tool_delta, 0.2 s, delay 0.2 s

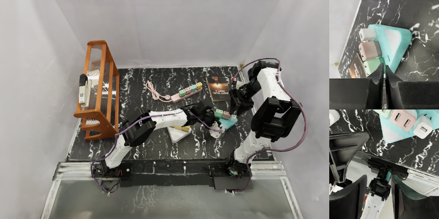R 341 673 376, -33 94 -13, 94 34 3, 40. L 270 748 366, 84 53 -4, -47 71 -52, 0. Camera 845, -2 86 51, 100 3 0

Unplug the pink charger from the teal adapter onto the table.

R530509523522521435501 L505490522503505505500
